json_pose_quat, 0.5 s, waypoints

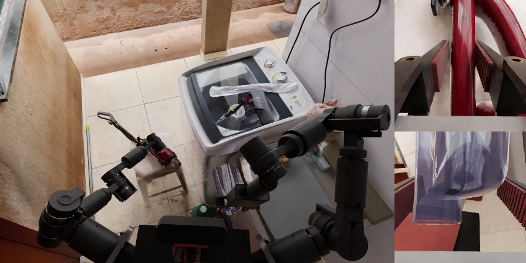R 114 -123 181, 8 16 -98, 6 -99 -15, 82. L 664 366 -382, 31 26 -91, 76 -65 7, 30. Camera -136 -19 1014, 57 3 -82, 5 -100 0
{"right": {"position": [0.114, -0.123, 0.181], "rotation": [0.079, -0.996, -0.025, -0.043], "gripper": 0.082}, "left": {"position": [0.664, 0.366, -0.382], "rotation": [0.055, -0.885, -0.416, -0.201], "gripper": 0.030}}

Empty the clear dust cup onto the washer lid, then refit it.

{"right": {"position": [0.113, -0.119, 0.176], "rotation": [0.080, -0.995, -0.033, -0.046], "gripper": 0.042}, "left": {"position": [0.665, 0.371, -0.382], "rotation": [0.055, -0.883, -0.419, -0.205], "gripper": 0.000}}
